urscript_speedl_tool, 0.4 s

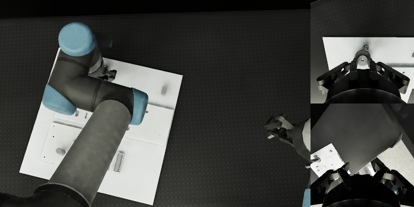R 274 781 98, -2 100 -1, 77 1 -64, 85. L -170 1060 335, 0 100 1, 97 0 -23, 31. Camera 1099, 0 97 24, 100 0 0

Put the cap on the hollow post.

speedl(in_tool([0.000, 0.000, 0.000, 0.00, 0.00, 0.00]), a=5) # right
rq_move(0) # right
speedl(in_tool([0.000, -0.002, 0.003, 0.00, 0.01, 0.00]), a=5) # left
rq_move(118) # left
